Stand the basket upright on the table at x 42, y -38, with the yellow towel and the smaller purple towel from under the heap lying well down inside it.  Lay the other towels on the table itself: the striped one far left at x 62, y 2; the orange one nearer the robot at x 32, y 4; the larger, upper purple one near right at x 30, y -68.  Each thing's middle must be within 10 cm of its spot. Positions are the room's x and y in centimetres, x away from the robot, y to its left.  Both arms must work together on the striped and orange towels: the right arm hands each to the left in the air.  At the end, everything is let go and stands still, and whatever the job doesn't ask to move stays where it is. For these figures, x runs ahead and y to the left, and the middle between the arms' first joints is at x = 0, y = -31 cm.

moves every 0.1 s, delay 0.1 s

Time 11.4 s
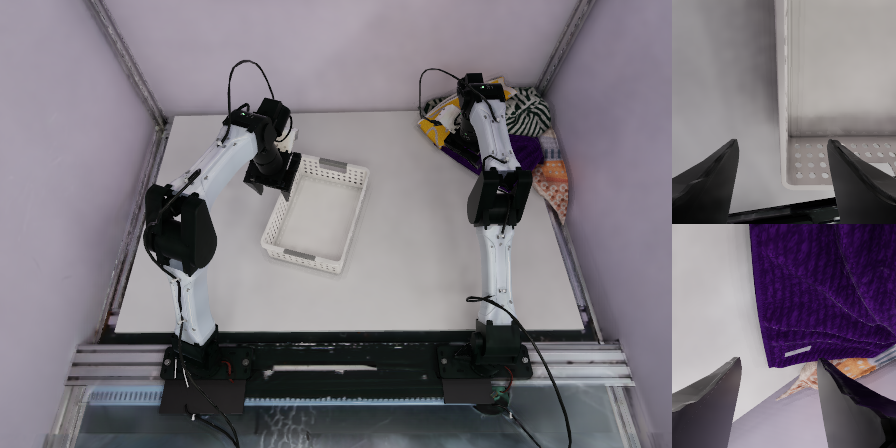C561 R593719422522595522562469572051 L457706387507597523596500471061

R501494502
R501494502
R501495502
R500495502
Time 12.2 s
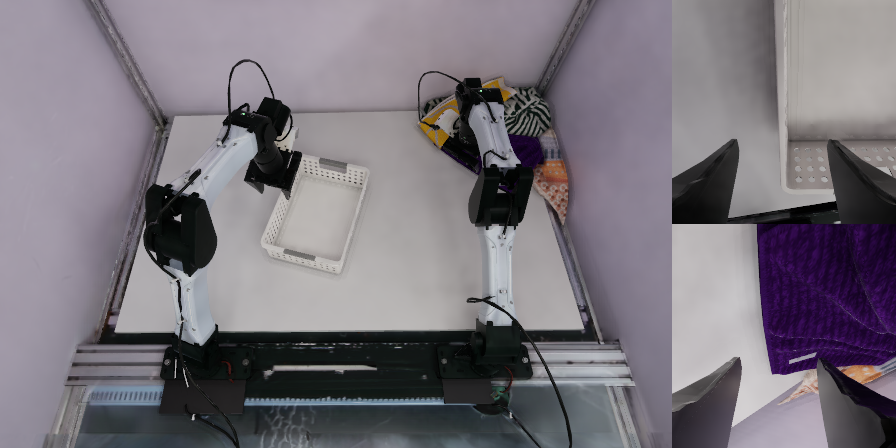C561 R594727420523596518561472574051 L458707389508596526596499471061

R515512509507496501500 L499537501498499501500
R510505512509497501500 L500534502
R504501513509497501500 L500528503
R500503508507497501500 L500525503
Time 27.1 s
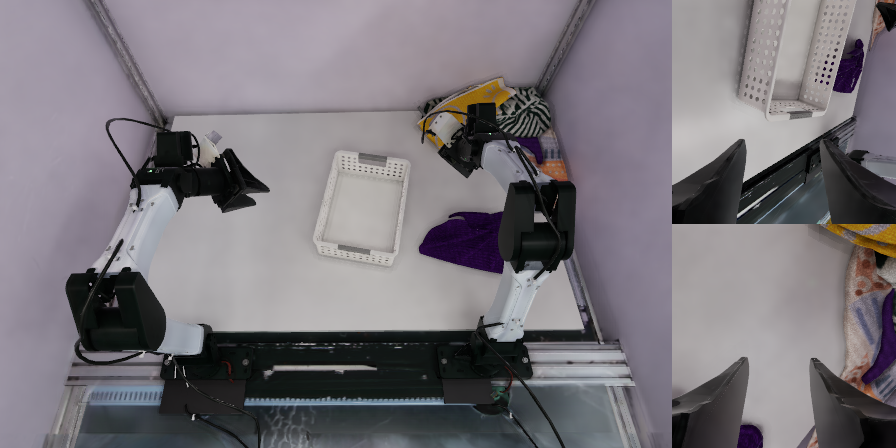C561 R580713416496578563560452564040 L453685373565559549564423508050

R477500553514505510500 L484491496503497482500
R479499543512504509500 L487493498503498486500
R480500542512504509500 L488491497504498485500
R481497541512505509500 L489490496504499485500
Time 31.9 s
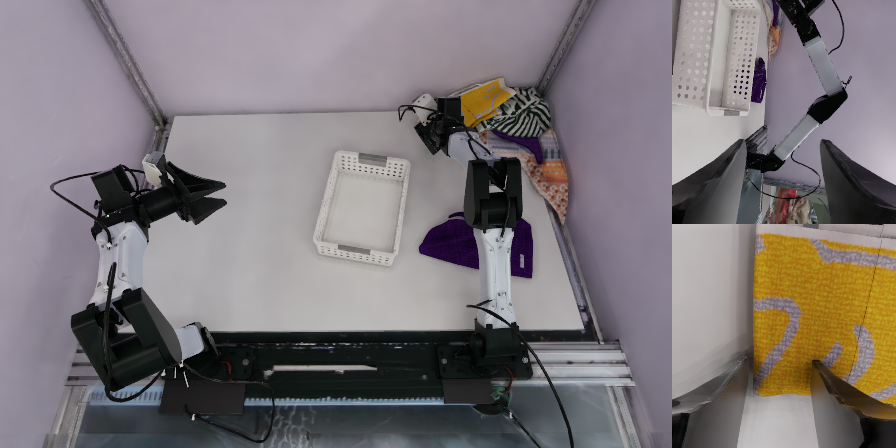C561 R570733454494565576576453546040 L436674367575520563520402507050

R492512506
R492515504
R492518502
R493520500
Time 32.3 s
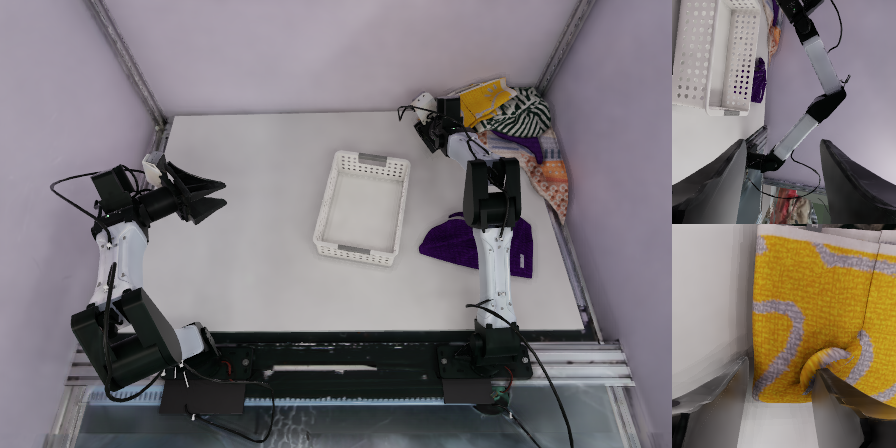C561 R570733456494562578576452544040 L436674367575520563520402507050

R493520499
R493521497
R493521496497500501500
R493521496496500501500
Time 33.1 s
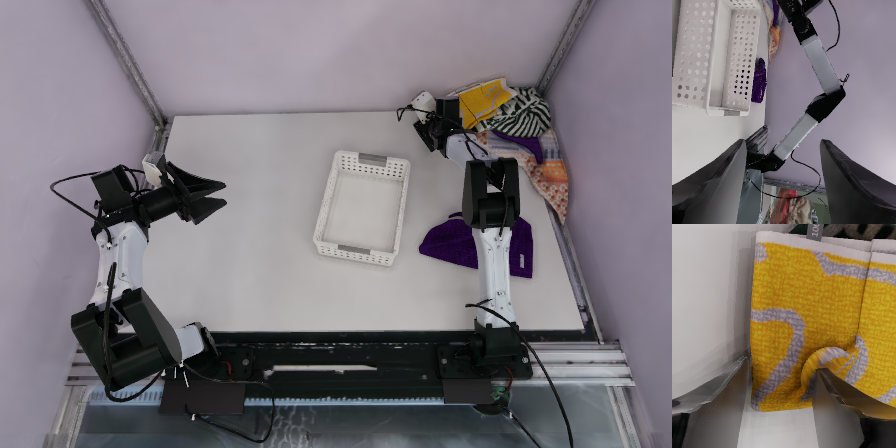C561 R569733458495559580576451542040 L436674367575520563520402507050

R496520493495500501500
R496520492495500501461
R496520492494500501461
R497518493495500501473
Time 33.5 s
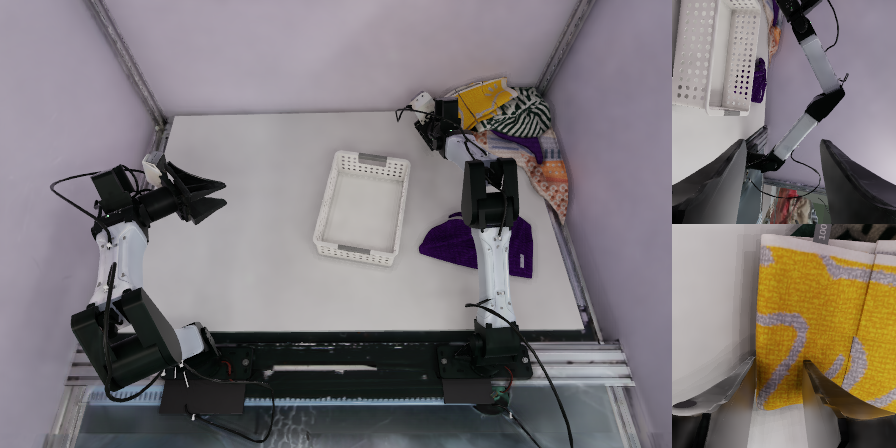C561 R569734458495559580576450541025 L436674367575520563520402507050

R497517492495500501476
R497517492495499501476
R497517492495499501476
R497517492495499501490
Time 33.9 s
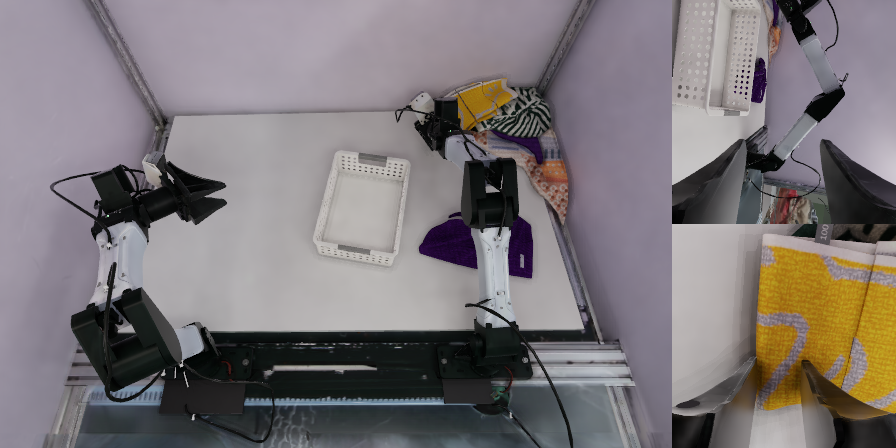C561 R569734458495559580576450541025 L436674367575520563520402507050

R497517492495499501490
R497517492495499501490
R497517492495499501490
R498509494495499501490
R498502495495499501490
R499492496495499501490
R500482497495499501490
R501475499496499501490
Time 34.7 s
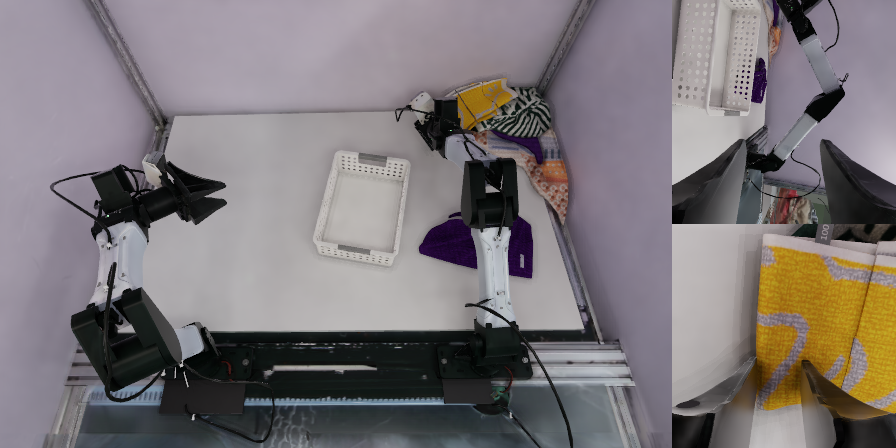C561 R569734457495561579576451542025 L436674367575520563520402507050

R501468502
R501469504
R501472505
R501475506503500501490
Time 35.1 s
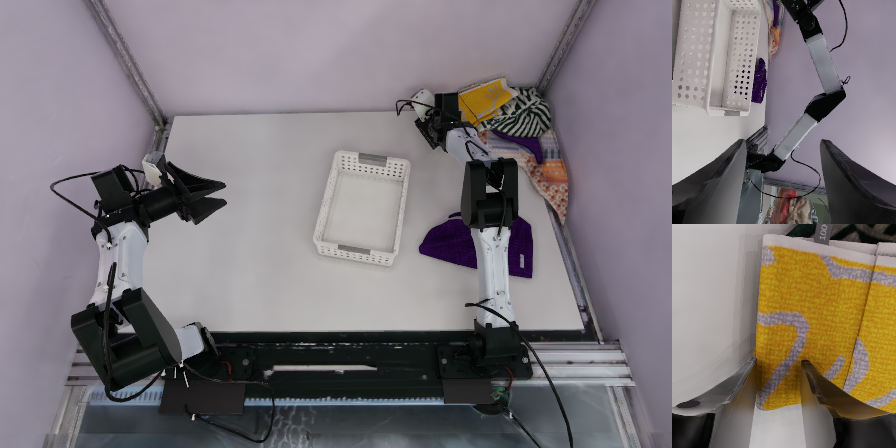C561 R569732456495566575576454545025 L436674367575520563520402507050

R501475507504500501490
R501474508505500501490
R501475508505500501490
R500476508505500501490
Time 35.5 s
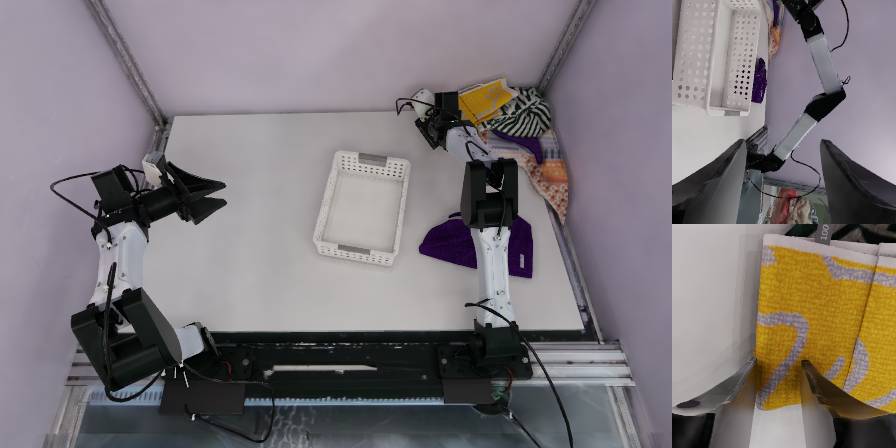C561 R569732456495567574576454546025 L436674367575520563520402507050

R501477508505500501490
R501481506505499501490
R501487504504499501490
R500490502
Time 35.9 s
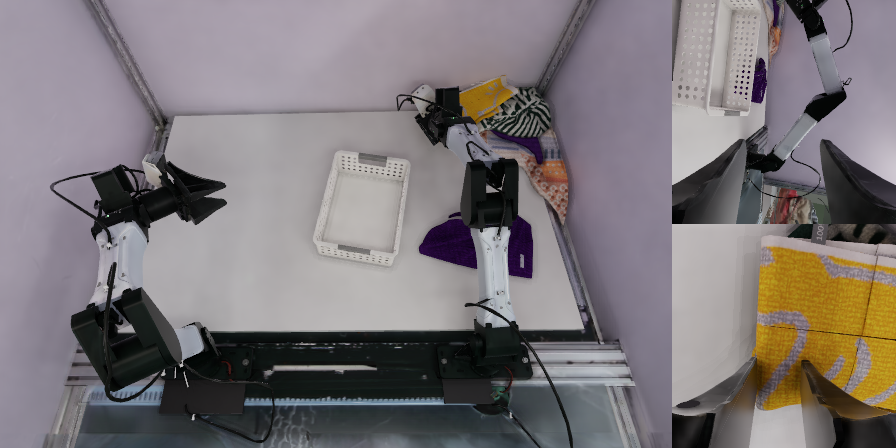C561 R568729457495565576576454545025 L436674367575520563520402507050

R499490502
R499490502
R499490502
R500491501
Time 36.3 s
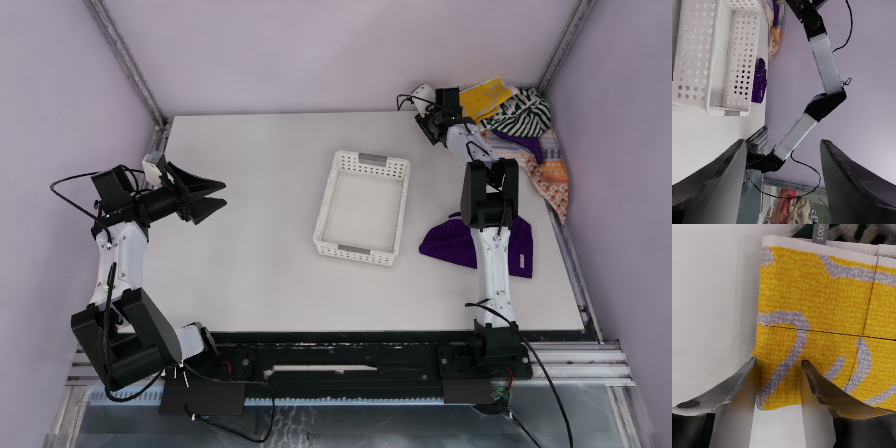C561 R568729457494565576576454545025 L436674367575520563520402507050

R500491501
R500492502
R500495502
R500498502
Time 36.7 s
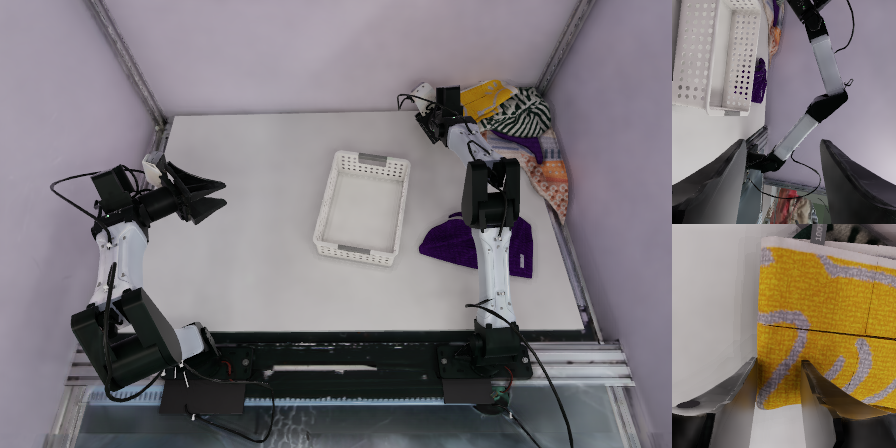C561 R568727457493564577576454545025 L436674367575520563520402507050

R500499502
R500498502
R500498502
R500499502
R500498502
R500498502
R501487499502500501490
R502476496503500502490
R503455491506499503490
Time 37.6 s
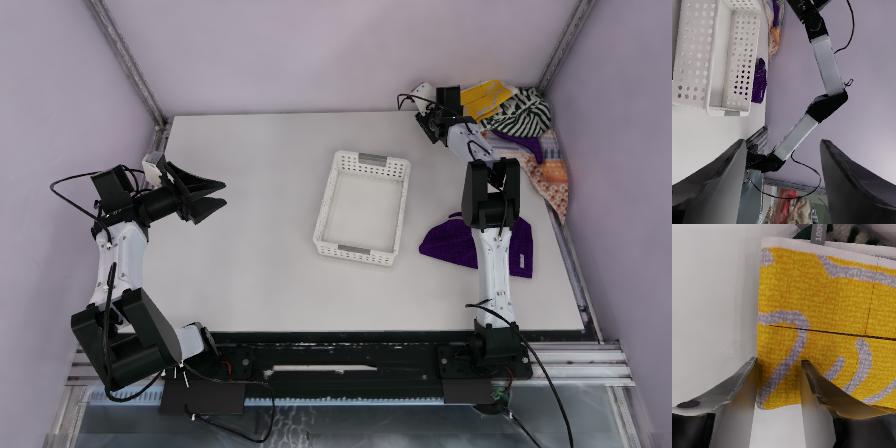C561 R568727457493563577576454545025 L436673367575520563521402507050

R504438487508499505490
R505428483509498506490
R504429480508498507490
R500439474505497508490
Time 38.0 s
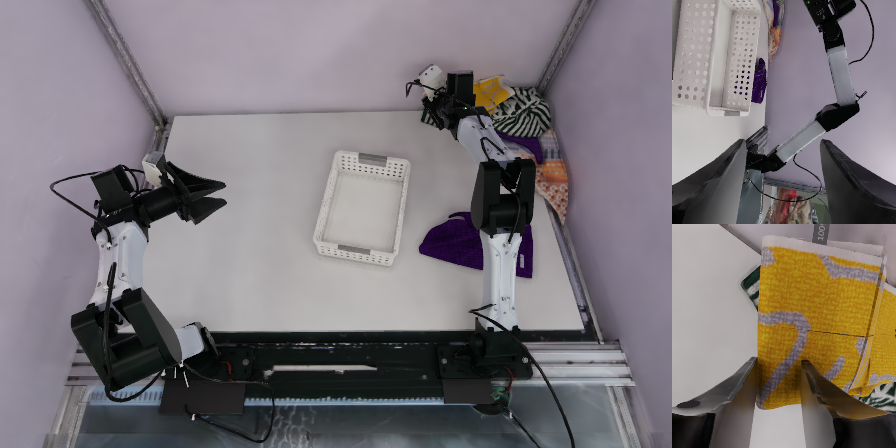C561 R569701455489551585577451540025 L436673367575520563521402507050

R497448471502497509490
R491455468498492512490
R487458465495488514490
R484461460491485516490
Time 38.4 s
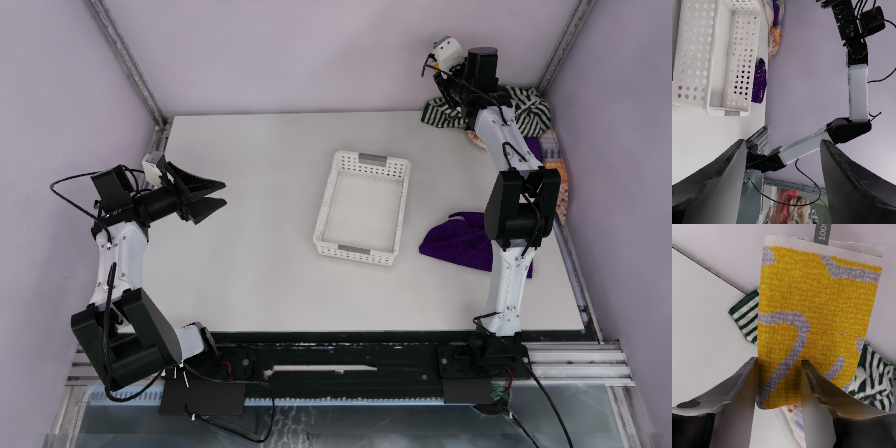C561 R568677448479540589579453539025 L436673367575520563521402507050

R482459458490484517490
R479454457491483517490
R476451455491482518490
R471454452491481518490
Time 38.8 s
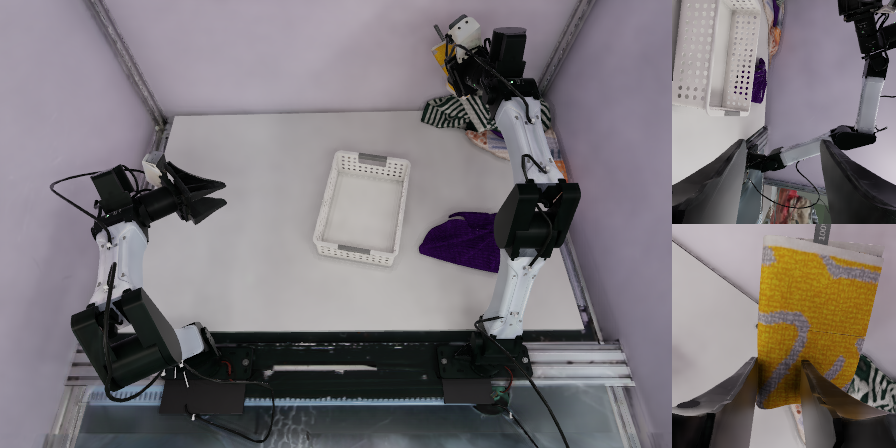C561 R564658439461536585578463551025 L436673367575520563521402507050

R467457451490480519490
R462475453486480517490
R459489457483480514490
R463503464482482510490
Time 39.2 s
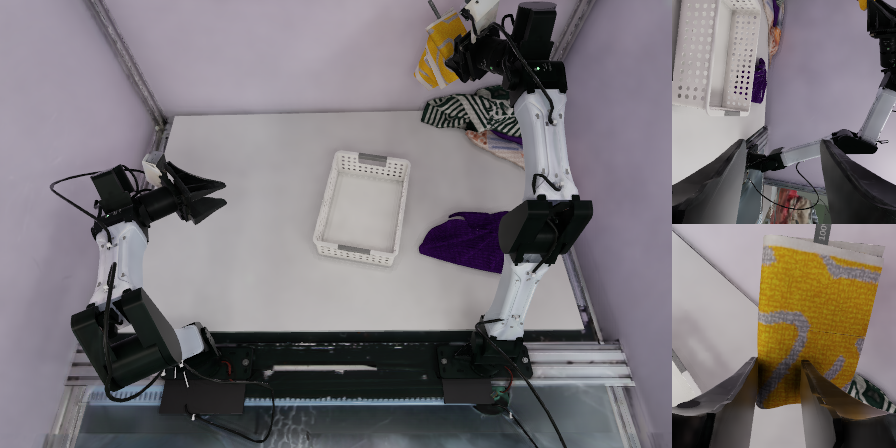C561 R557641429444528578573471562025 L436673367575520563521402507050

R462517468480483508490
R455532472477482506490
R452543477475482505490
R450549479474480504490
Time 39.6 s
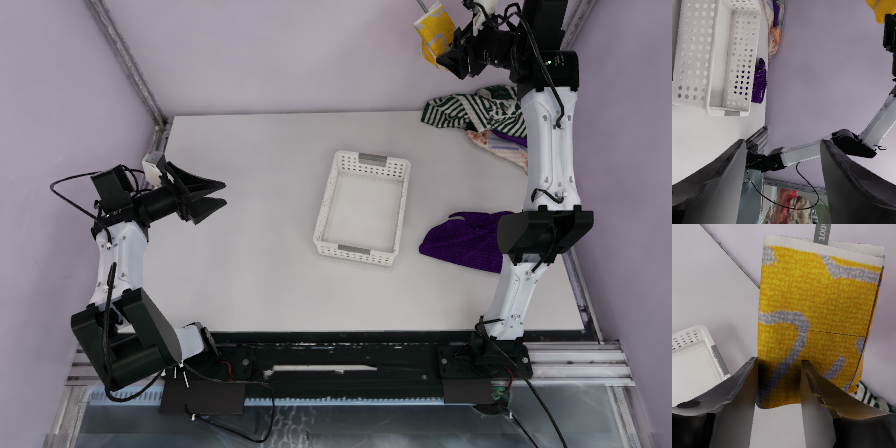C561 R546632418430526566562477575025 L436673367575520563521402507050

R452552479474479503490
R460551481476482502490
R468561484478484499490
R476571486480486497490
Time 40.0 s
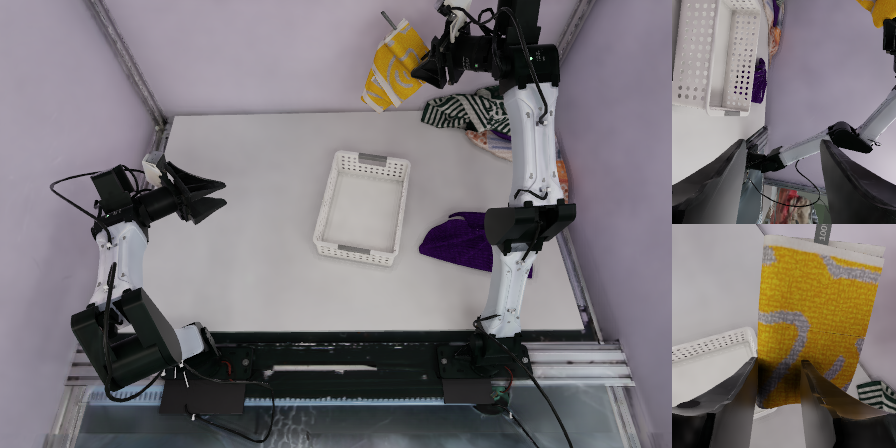C561 R535636413420530552550486585025 L436673367575520563521402507050

R481576489482487495490
R485570489487488494490
R487556488494488495490
R488552485496488495490
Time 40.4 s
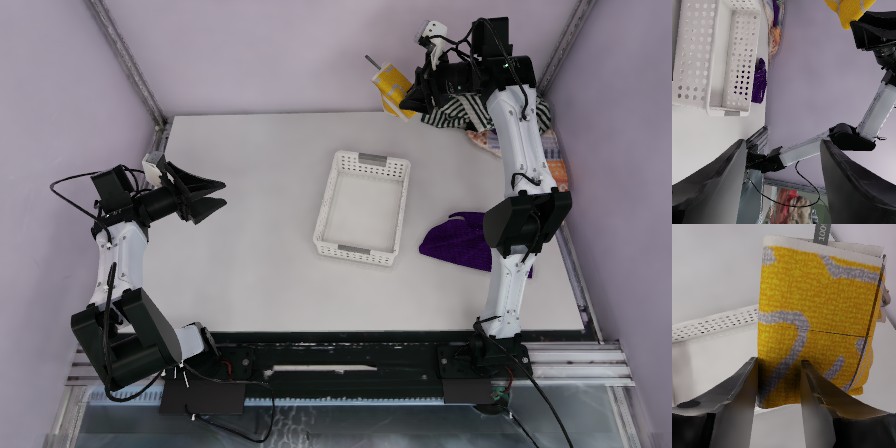C561 R532657412418541539542498591025 L436673367575520563521402507050

R489538486497490497490
R486534478497490497490
R483534470496490496490
R480539460494489495490
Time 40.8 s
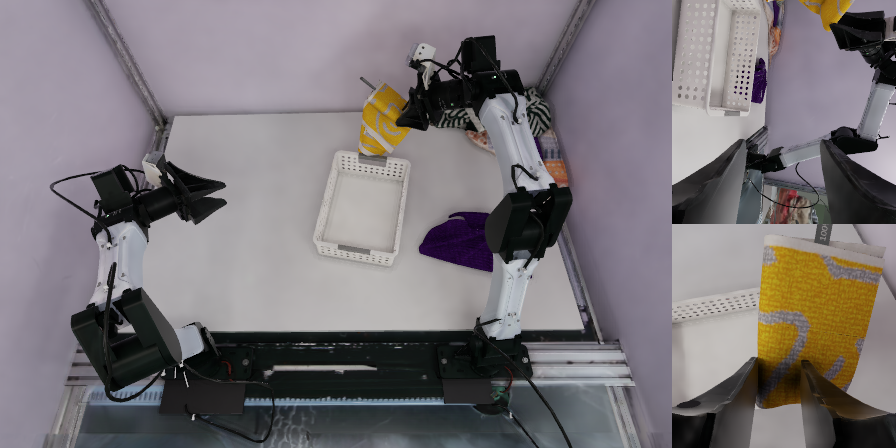C561 R530668408417545533536497593025 L436673367575520563521402507050

R483531467495491496490
R485533467494492495490
R487538466493493493490
R486546460492493492490
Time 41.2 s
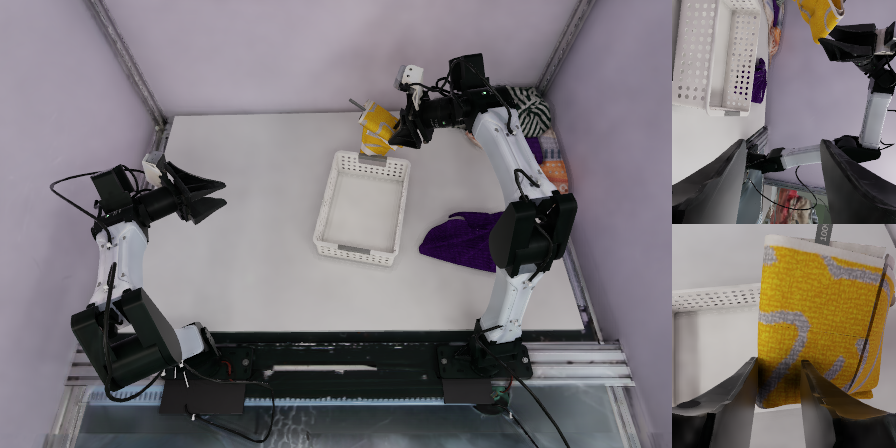C561 R526673400416547527528494596025 L436673367575520563521402507050

R488540467492495492490
R489540468492495492490
R491542469492496492490
R490550463491495491490
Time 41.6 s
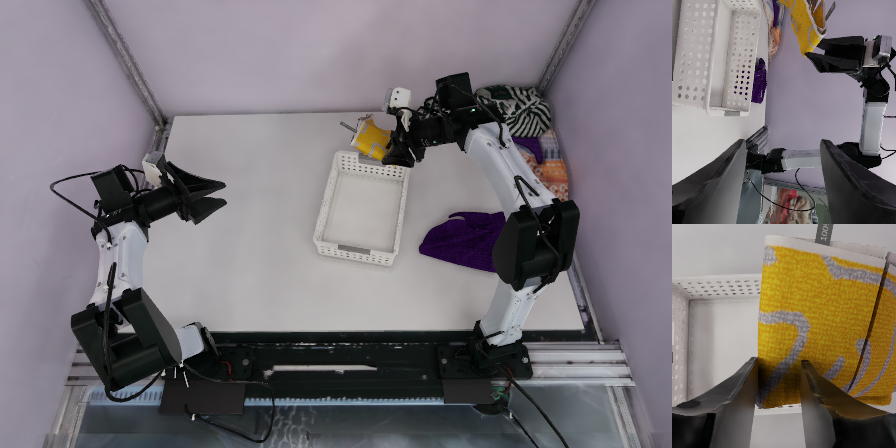C561 R522680391417551523523493597025 L436673367575520563521402507050

R489555460490496490490
R489554462491497490490
R491552466492498490490
R492552468492499490490
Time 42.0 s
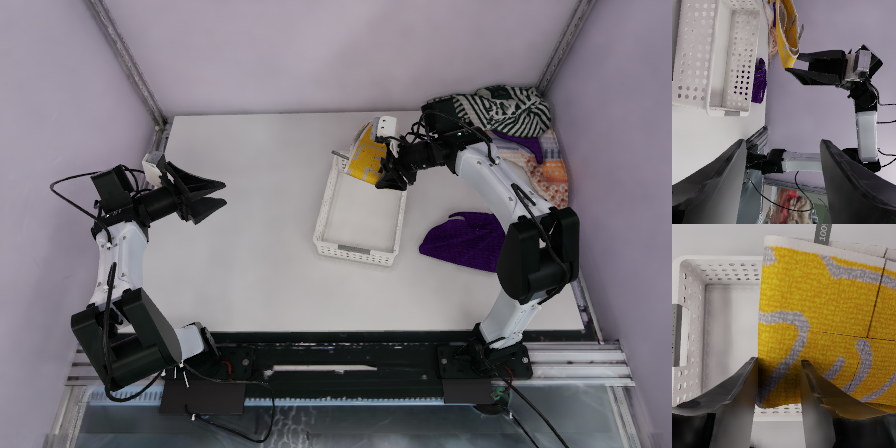C561 R518691381420557518518494598025 L436673367575520563521402507050

R493554469492500490490
R494552470491501490490
R495551470490501491490
R496547473491502491490
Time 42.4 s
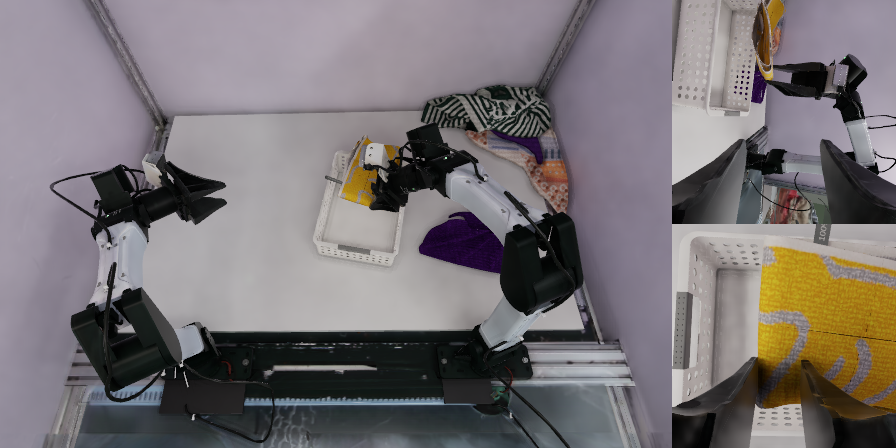C561 R514701374423561516515493599025 L436673367575520563521402507050

R498544475491502492490
R499540476491502492490
R501533481492502493490
R501530482492502493490
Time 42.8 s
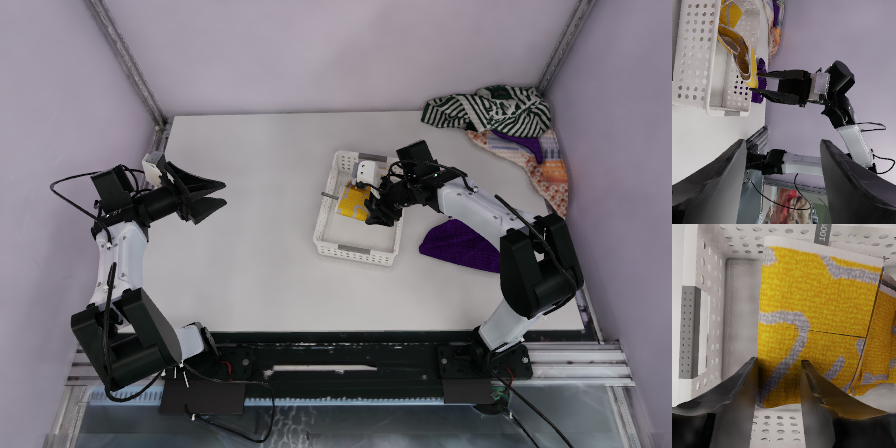C561 R512708370425564516515493599025 L436673367575520563521402507050

R502529482492501493490
R502529481491501493490
R503529480490501494490
R503529479490501494490
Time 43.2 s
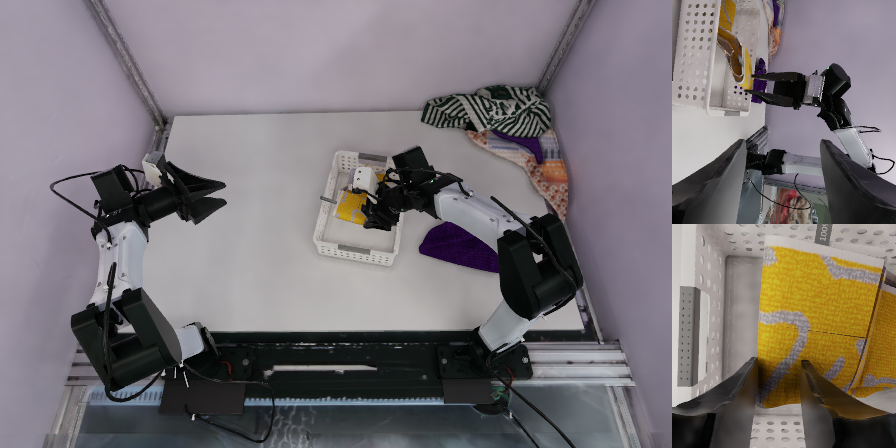C561 R511711369426565517515492599025 L436673367575520563521402507050

R504530479490501494490
R503529479490501493490
R504526481490501493490
R505523483491501494490
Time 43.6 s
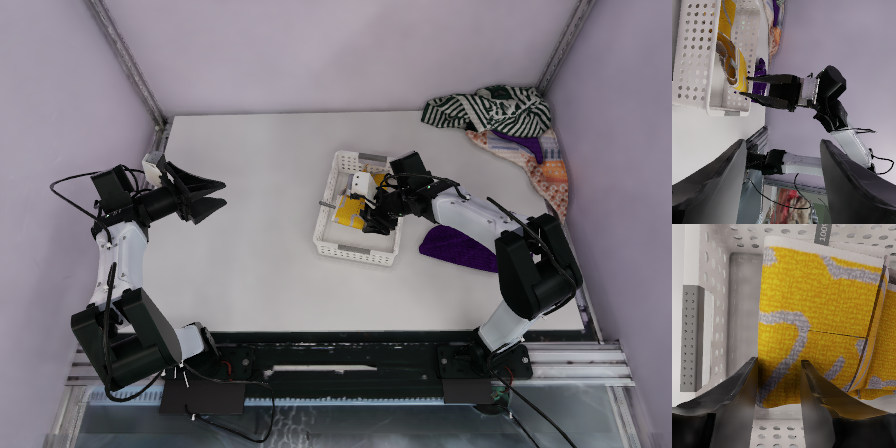C561 R511713368426565516515492599025 L436673367575520563521402507050

R506523483490501494490
R506523483490501494490
R506522483490501494490
R506522483490501494490
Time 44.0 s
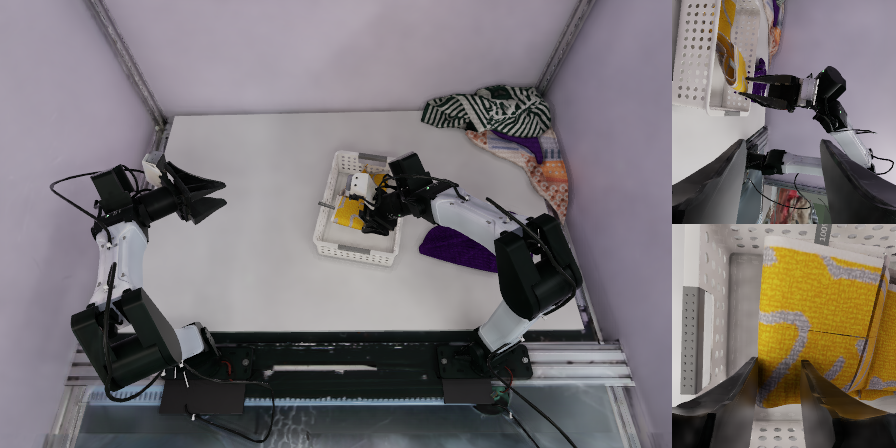C561 R511713368426566516515492599025 L436673367575520563521402507050

R506521484490501494490
R506518487492501495490
R505514491493501496490
R504511494495500497490
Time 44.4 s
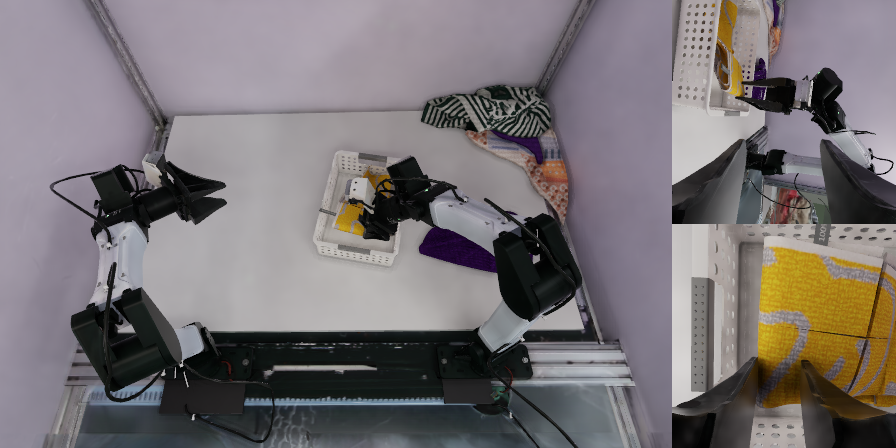C561 R512716364429569513516497599025 L436673367575520563521402507050

R502508497497500499490
R500504499
hold
R499498502
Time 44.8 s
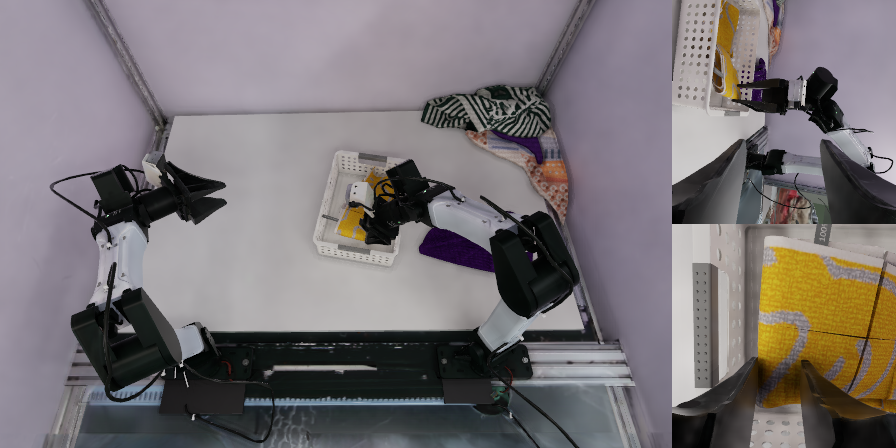C561 R513719363430571511516500599025 L436673367575520563521402507050

R499498502
R499498502
R499498502
R499498502
R499498502
R499498502
R499498501
hold
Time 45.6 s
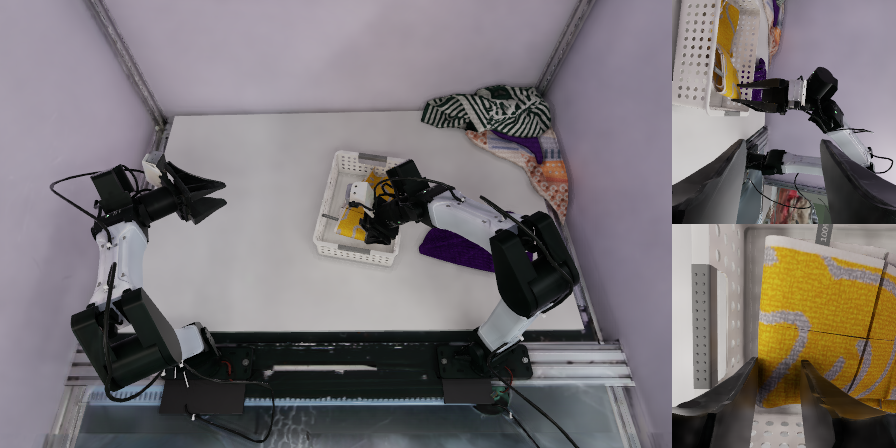C561 R512719363430570512516500599025 L436673367575520563521402507050

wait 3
R500499500500500500520
R500499500500500500520
R500499500500500500519
hold
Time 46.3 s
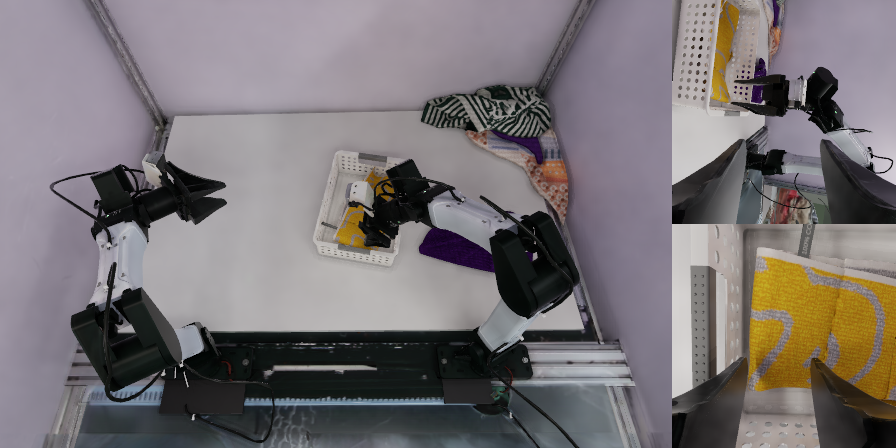C561 R512718364430570512516499599043 L436673367575520563521402507050

hold
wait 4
R502489499
R504478499
R509460500
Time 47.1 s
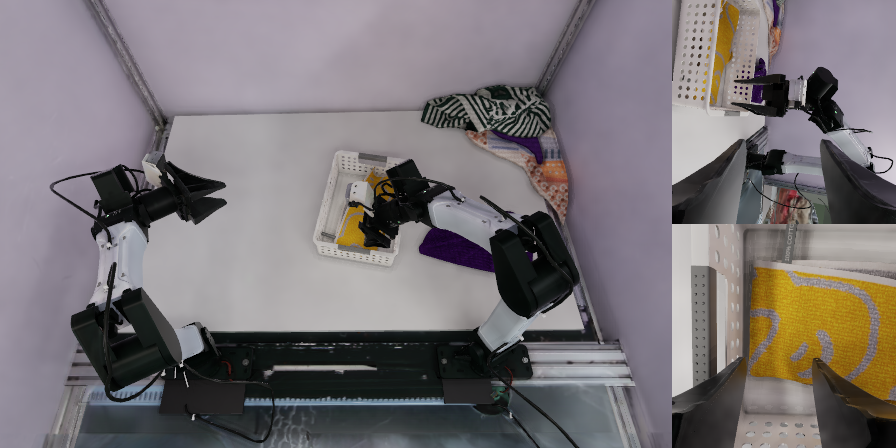C561 R513719363430571511516501599043 L436673367575520563521402507050

R513442503
R522441510503503500500
R532452513503505499500
R536470510501507496500
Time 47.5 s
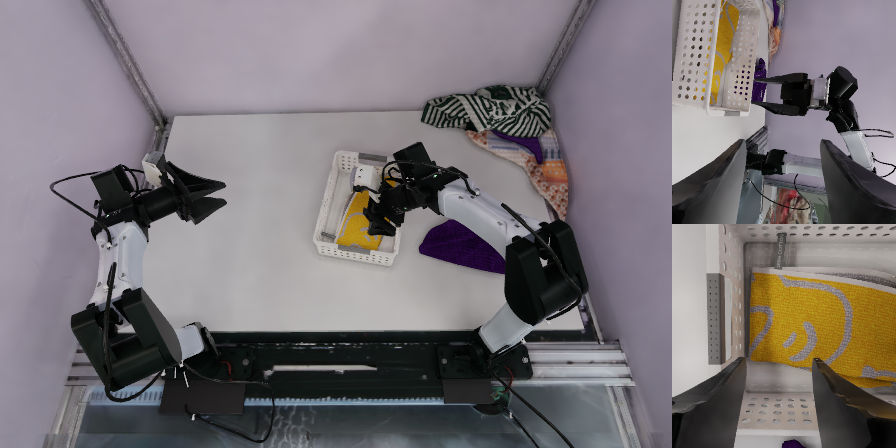C561 R517703367429569516520498598043 L436673367575520563521402507050

R539484512500508495500
R539488516502508495500
R542488522504509495500
R532488518505506495500
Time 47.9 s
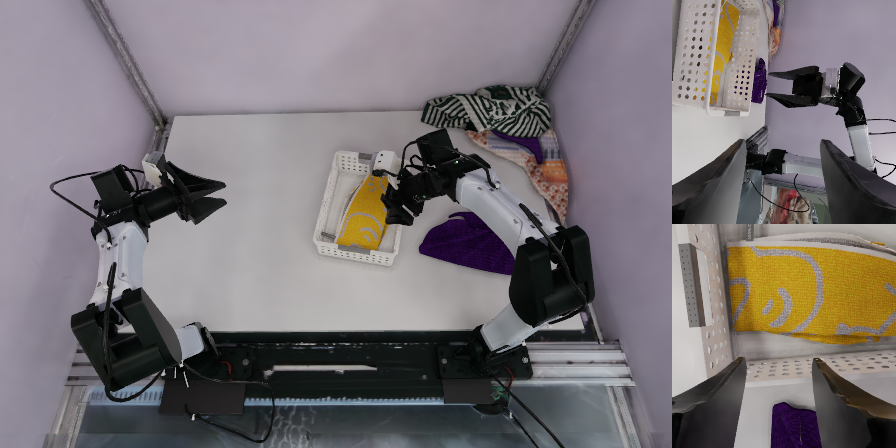C561 R528701371433571521529500596043 L436673367575520563521402507050

R531488520506507495500
R533490521505507494500
R540490526505509494500
R534491522505508494500
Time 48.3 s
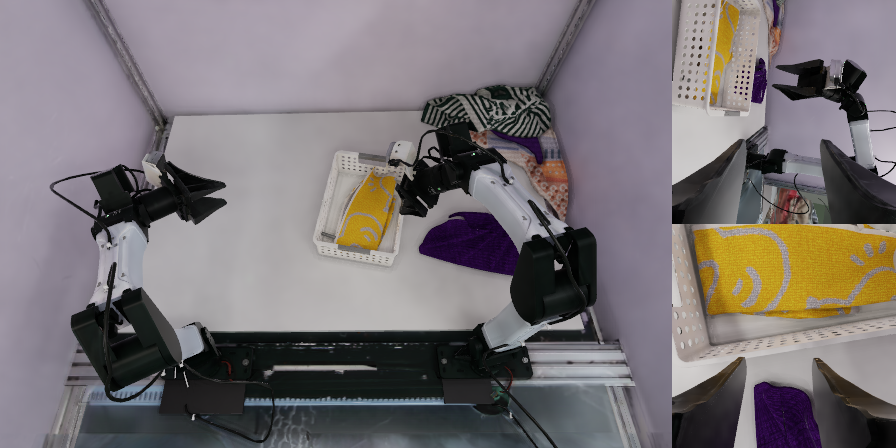C561 R535699376436572527536497593043 L436673367575520563521402507050

R534495523504508493500
R534499522503508493500
R540498527503510493500
R535498522503508493500
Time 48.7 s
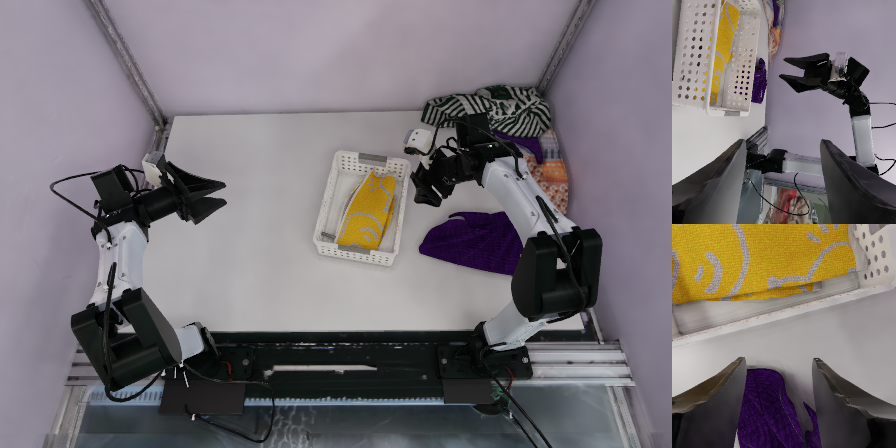C561 R546697383441572537545492589043 L436673367575520563521402507050

R536498522503508493500
R535498523502508493500
R540497527503510493500
R534498522502508493500
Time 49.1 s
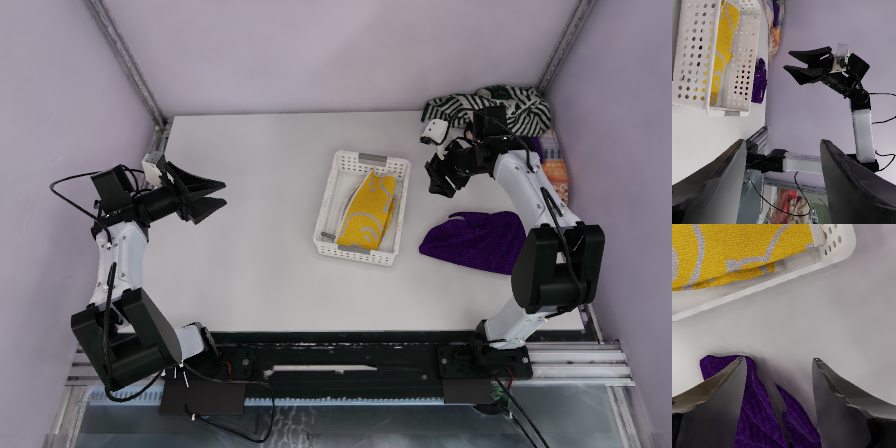C561 R556696390447573543553489584043 L436673367575520563521402507050

R536499521502509493500
R536497524503509493500
R542497528503510493500
R535498522503508493500
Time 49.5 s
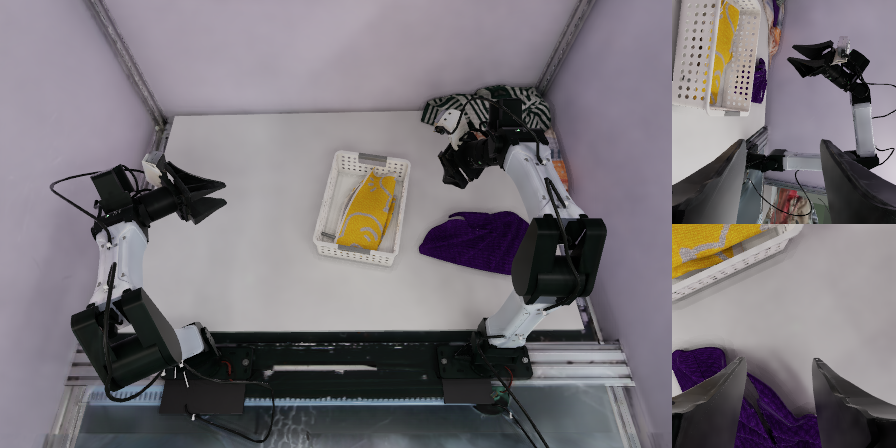C561 R565695395453573549560486579043 L436673367575520563521402507050

R538500523503509493500
R537501524503509493500
R543500530504511492500
R536500526504509493500
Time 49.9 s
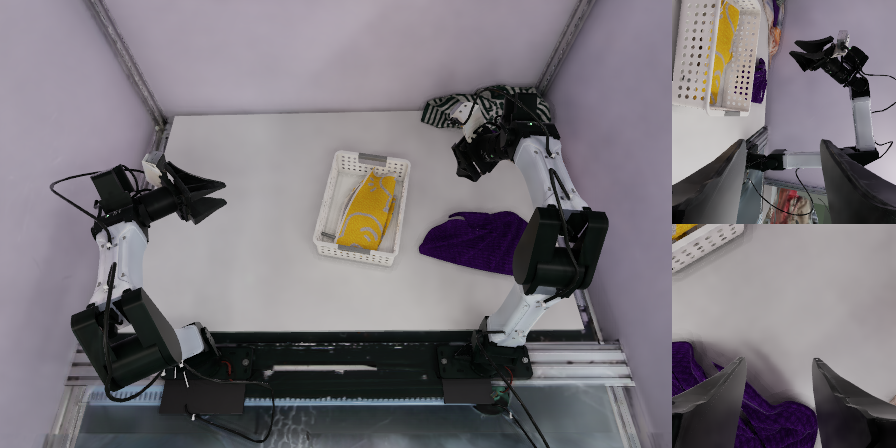C561 R574696401460574553566484573043 L436673367575520563521402507050

R539501525504510493500
R539502526505511493500
R545503531505513492500
R536502526505510493500
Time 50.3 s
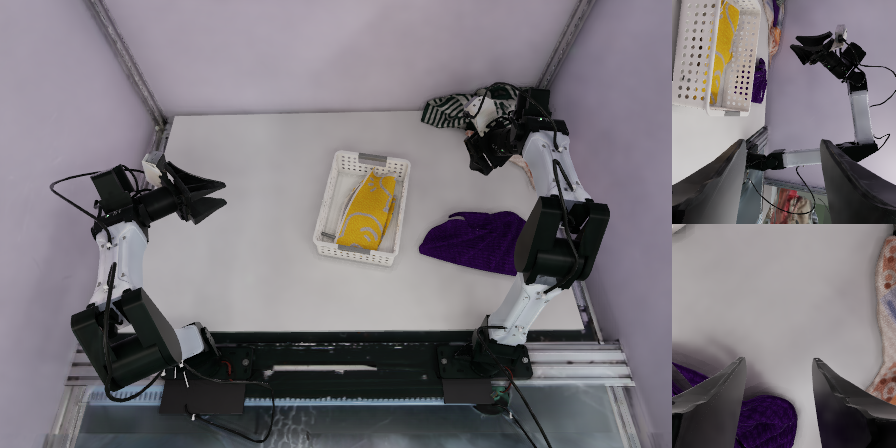C561 R583698405466575557571480568043 L436673367575520563521402507050

R539504526504512493500
R540504526505512494500
R546506531506514493500
R538505525505512494500
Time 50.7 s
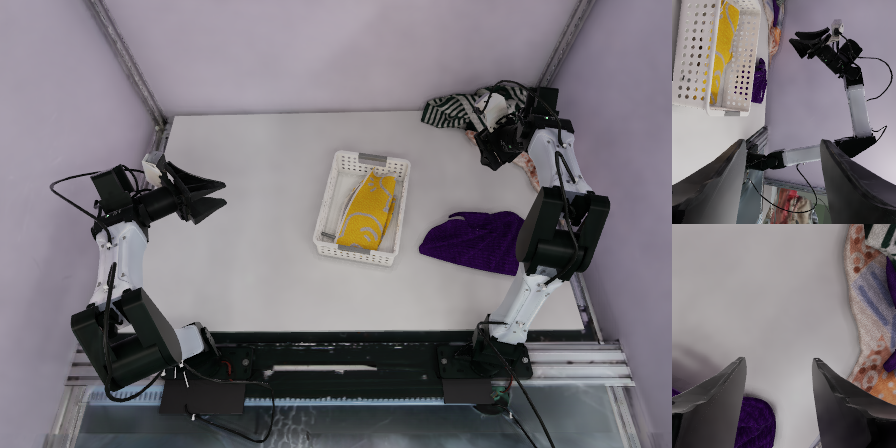C561 R593701412475574562576476560043 L436673367575520563521402507050

R540507525504512494500
R539507526505513494500
R546509530506514493500
R537507524505512494500
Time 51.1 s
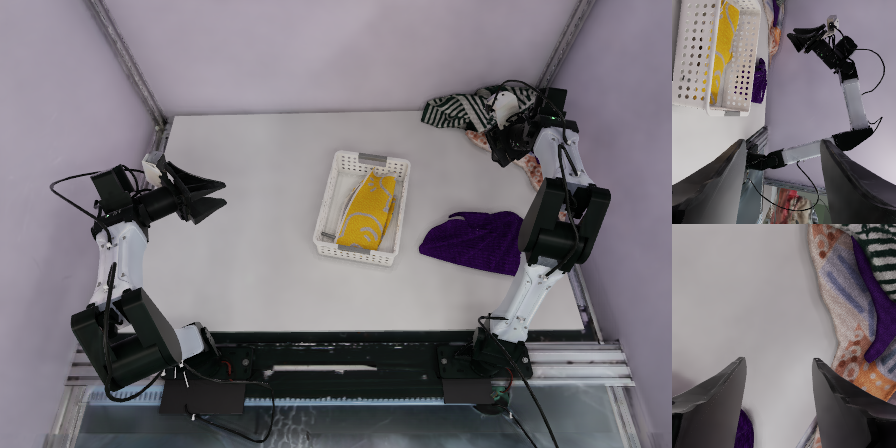C561 R601705416482574565580473554043 L436673367575520563521402507050

R540508523505513494500
R542506525505513494500
R547507530506515493500
R539506524505512494500
